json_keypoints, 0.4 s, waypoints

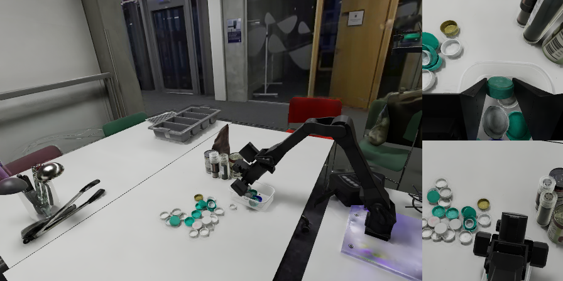R 506 20 43, 62 2 -78, 2 -100 -1, 34. Camera 85 736 659, 55 -72 -42, -81 -58 -7
{"arm": {"points": [431.2, 17.1, 137.5, 505.0, 46.8, 43.6, 506.3, -7.3, 43.1]}}

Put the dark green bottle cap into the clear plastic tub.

{"arm": {"points": [431.6, 17.5, 136.3, 505.5, 54.8, 42.7, 507.1, -15.3, 42.2]}}
